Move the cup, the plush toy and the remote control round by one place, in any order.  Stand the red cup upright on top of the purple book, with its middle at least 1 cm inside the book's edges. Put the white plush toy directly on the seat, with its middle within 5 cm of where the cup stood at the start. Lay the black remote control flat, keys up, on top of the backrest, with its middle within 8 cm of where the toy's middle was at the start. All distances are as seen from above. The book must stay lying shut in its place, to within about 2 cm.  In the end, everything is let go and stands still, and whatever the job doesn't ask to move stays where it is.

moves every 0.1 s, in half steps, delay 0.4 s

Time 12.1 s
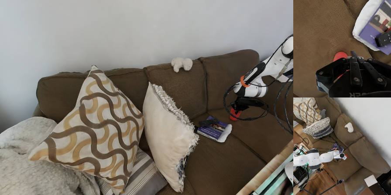C534 R682687484503600500402503520000e669534410

R501496496
R501496498
R500496498
hold
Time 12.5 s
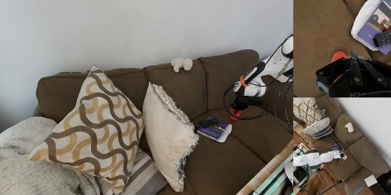C534 R681686484502600500402502519000e669534410

hold
hold
hold
hold
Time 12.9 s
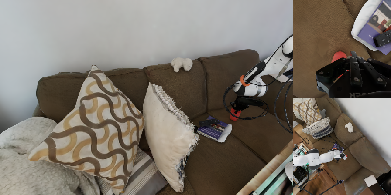C534 R681686484502600499402502519000e670534410

hold
R509490514500502500540
R519482530500502502540
R530472548500502502540
R537468561503502503540
R529476553502502501540
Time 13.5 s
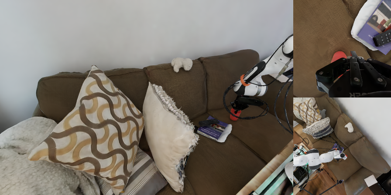C534 R681686484502600499402502519002e670534409

R526482547500502502540
R518490541500502502540
R516494541500500502538
R513498540502500501529
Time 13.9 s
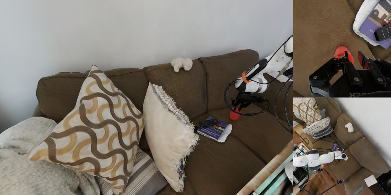C534 R685681489501600500402501520036e672533409

R515504536502500501520
R512508532502500501511
R511512530
R511514528
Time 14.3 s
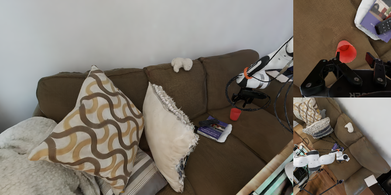C534 R688677494500600499402500521073e673533409

R511514530
R508514527
R505516523
R503518520
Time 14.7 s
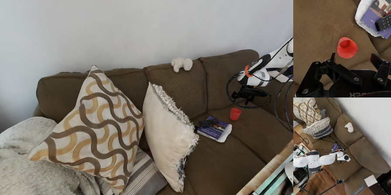C534 R690675497499600500402499521089e674534409

R502520516
R501520514
R503520514
R503518512
